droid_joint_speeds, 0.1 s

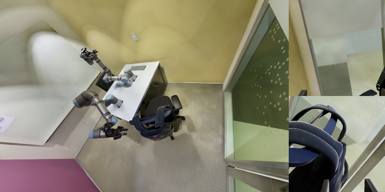R joints -123 -119 -96 -3 146 -64, 642 -590 310, 82 45 -34, 57 -66 49, 47. L joints -80 -8 -85 -95 85 10, -92 104 684, 99 9 -14, 7 -98 -16, 87. Camera 1160 -546 978, -56 37 -74, 82 39 -42

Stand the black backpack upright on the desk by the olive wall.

[0.01, -0.32, 0.15, 0.53, 0.24, 0.20, 0.50, 0.00, 0.00, 0.00, 0.00, 0.00, 0.00, 0.00]
